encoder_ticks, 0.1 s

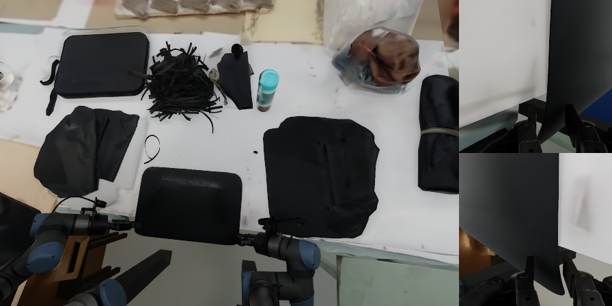R joints -84 -117 -150 3 140 7, 322 -197 -2, -1 77 -64, 2 -64 -77, 31. L joints -47 -100 -146 -63 55 53, 320 218 -3, 2 -76 -65, 2 -65 76, 30. Camera 467 -195 870, 22 7 -97, 11 -99 -4
1098,719,343,2085,3640,2133,31,1515,915,386,1335,2679,2654,30

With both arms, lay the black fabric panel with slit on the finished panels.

1098,720,343,2082,3641,2132,0,1515,915,386,1335,2679,2656,0
